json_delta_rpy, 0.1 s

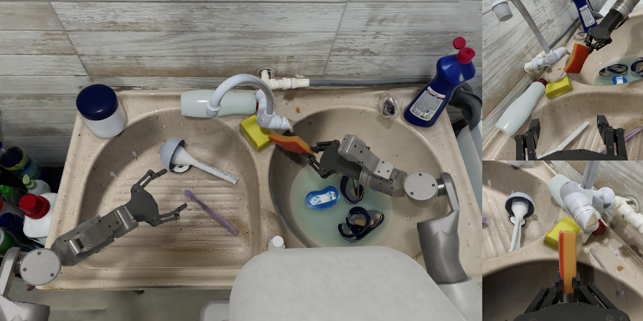R 465 -80 66, 55 77 -33, 83 -47 30, 10. L 339 217 142, 60 -78 -19, -77 -49 -41, 72. Camera 64 81 806, 46 0 -89, -1 -100 0

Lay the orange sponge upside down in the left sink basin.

{"right": {"position": {"x": -8.8, "y": 2.3, "z": 2.9}, "rotation": {"roll": 4.2, "pitch": 6.0, "yaw": -1.7}, "grip": 0.08}, "left": {"position": {"x": 9.4, "y": -25.8, "z": -2.8}, "rotation": {"roll": 1.9, "pitch": -2.1, "yaw": -4.4}}}
